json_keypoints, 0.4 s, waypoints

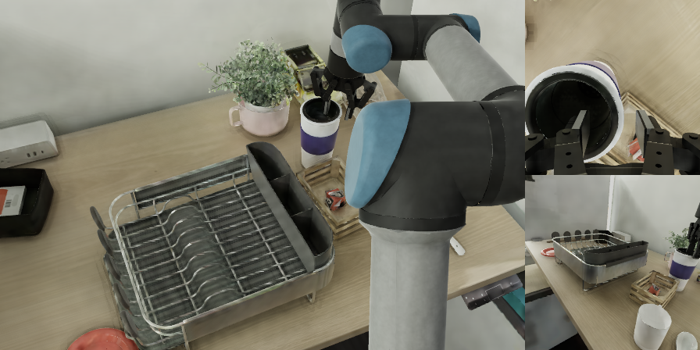R 744 -169 177, 4 4 -100, -71 -71 -5, 38. Camera -48 353 972, 63 -28 -73, -40 -92 0
{"arm": {"points": [739.4, -173.7, 297.2, 764.4, -148.7, 178.8, 723.3, -190.0, 175.8]}}

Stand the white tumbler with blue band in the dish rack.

{"arm": {"points": [738.2, -175.5, 274.3, 763.6, -150.9, 155.9, 722.4, -192.2, 152.9]}}
